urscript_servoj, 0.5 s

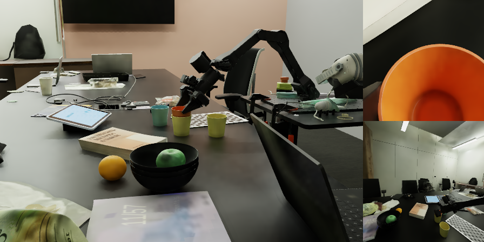R joints 8 127 91 -7 0 0, 580 82 105, 72 9 -69, 13 -99 0, 76. Camera 839 1375 400, -19 -95 -25, -98 20 0
servoj([0.1420, 2.2186, 1.5841, -0.1247, 0.0076, 0.0074])
rq_move(31)

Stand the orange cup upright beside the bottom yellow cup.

servoj([0.1420, 2.1781, 1.6623, -0.2429, 0.0076, 0.0074])
rq_move(46)
